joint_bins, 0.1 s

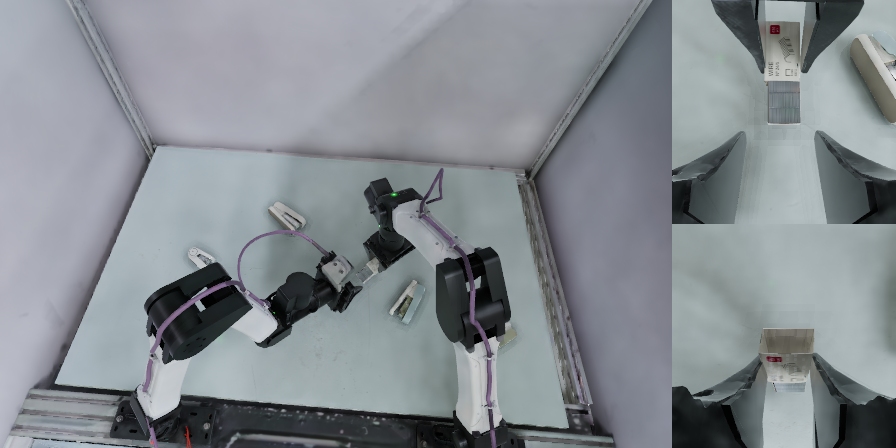R joints 24 125 100 -61 8 74, 386 -120 51, 13 -10 -99, -76 -65 -3, 31. L joints -47 119 42 64 1 1, 333 -56 53, 65 -73 -21, -74 -67 0, 50. Camera -84 -28 938, 54 2 -84, 7 -100 2

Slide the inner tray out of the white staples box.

124 133 132 125 118 124 84 128 128 128 128 128 128 145
